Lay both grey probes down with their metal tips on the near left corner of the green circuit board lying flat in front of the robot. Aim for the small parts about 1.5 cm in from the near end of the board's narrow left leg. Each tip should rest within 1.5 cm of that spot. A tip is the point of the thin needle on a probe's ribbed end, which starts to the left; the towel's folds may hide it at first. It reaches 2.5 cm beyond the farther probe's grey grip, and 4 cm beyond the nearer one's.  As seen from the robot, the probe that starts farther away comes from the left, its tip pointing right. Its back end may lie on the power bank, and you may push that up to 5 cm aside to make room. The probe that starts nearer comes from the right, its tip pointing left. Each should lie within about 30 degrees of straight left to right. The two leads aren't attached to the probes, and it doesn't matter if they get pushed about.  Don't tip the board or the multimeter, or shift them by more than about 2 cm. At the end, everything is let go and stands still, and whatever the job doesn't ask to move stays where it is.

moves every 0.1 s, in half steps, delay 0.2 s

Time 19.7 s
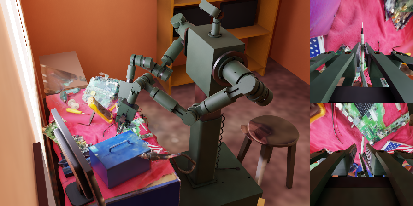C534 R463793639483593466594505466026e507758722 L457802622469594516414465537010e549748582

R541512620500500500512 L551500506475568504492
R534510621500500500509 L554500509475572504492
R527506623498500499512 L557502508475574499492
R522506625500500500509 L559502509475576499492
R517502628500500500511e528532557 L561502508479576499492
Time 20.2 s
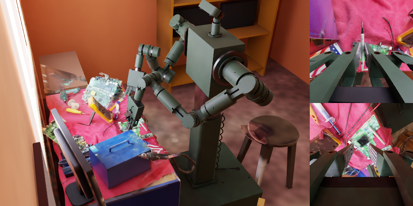C534 R473793674483592466594505466043e513772739 L472802625477597512462480590010e549749576

R509498627500500500508e526526552 L564504505480574497492e509514505
R507498609500502500509 L568506501480576497492e512520513
R506498594498502499507 L575510504483576494492
R504498563500500500506 L578512497484574492492
R501500537 L581516494484576490492e514522507
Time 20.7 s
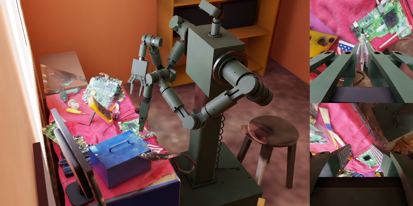C534 R476793706483592466594505466055e517778752 L491804626487599506536499593010e550751574

R500500517 L566524494488570491492e522534515
L553530500492562493492
L532524499495542496492
L515518499498524499492e522528510
L506510500500512500492e520524516
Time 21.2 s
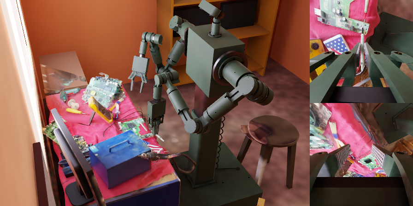C534 R477793710483593466594505466056e518779756 L508810624496600500583503556010e553755573

L503504503
hold
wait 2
L500506500
L501512498
L502522494e524528517
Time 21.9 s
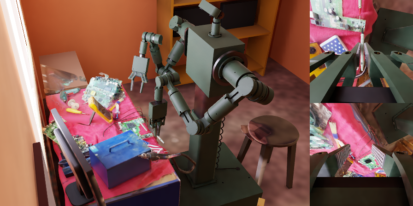C534 R477793710483593466594505466056e518779756 L508811624496600500586503551010e556758574

L502532494e532536524
L502530501500504500492
L498520499500508500492
L495510496500514500492
L491502495500518500492e510508519
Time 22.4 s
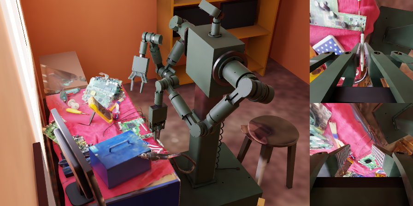C534 R477793710483593466594505466056e518779756 L508818623496600500587504548010e560763577

L489500494500520500492e510510525
L492502499501522498492
L491500497500516500492
L491500497500512500492e505504510
L494504498500508500492e510508519
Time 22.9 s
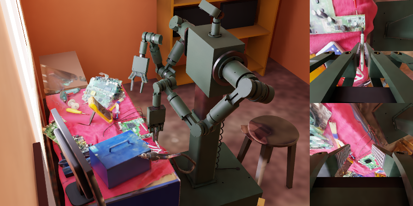C534 R477793710483593466594505466056e518779756 L506818622496600501595503532010e561763578

L497506501500504500492
L498502499500502500516
L500500500500500500516
L500500500500500500514
L500500500500500500505
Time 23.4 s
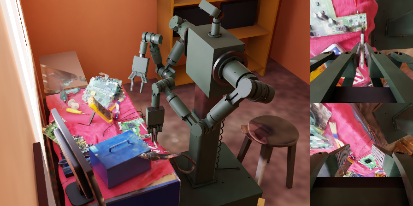C534 R477793710483593466594505466056e518779756 L505819622496600501596503527020e561764580

hold
hold
hold
hold
hold
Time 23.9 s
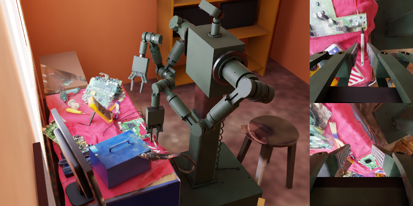C534 R477793710483593466594505466056e518779756 L505819622496600501596503527023e561763580

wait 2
L500486500
L500474500
L497446503500500500508
L495420507500500500508e478472530
L491414518501500503527e475464538
L490416526502500501524
L491442520500500500524
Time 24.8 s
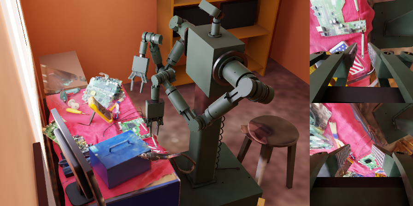C534 R477793710483593466594505466056e518779756 L504805623496600501596503527032e557759584

L493466512499500502512
L498484506500500500507
L499496502
hold
hold
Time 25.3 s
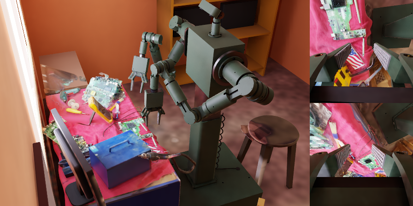C534 R477793710483593466594505466056e518779756 L503794626496600501596503527059e553752589

hold
hold
hold
hold
hold
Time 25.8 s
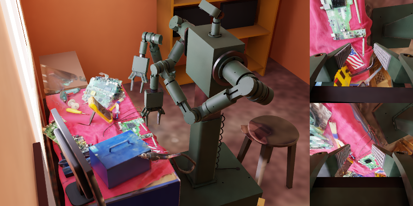C534 R477793710483593466594505466056e518779756 L503794626496600501596503527059e553752589

hold
hold
hold
hold
hold
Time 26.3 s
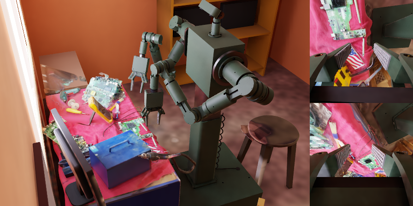C534 R477793710483593466594505466056e518779756 L503794626496600501596503527059e553752589

hold
hold
hold
hold
hold
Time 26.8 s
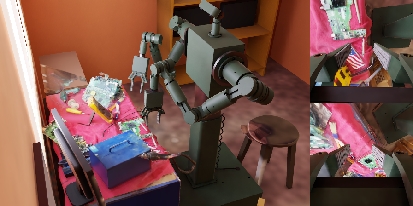C534 R477793710483593466594505466056e518779756 L503794626496600501596503527059e553752589

done
